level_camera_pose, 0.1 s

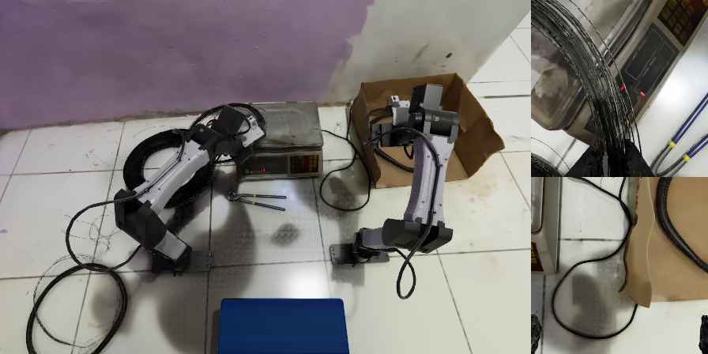R 365 681 487, -1 88 48, 100 -1 5, 94. L -56 763 500, 38 83 41, 58 13 -80, 15. Camera 992, 0 89 46, 100 0 0
R591670372499588548600499505094 L486691375538583541558513420015

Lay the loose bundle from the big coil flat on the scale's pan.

L494691381532583546559520422000
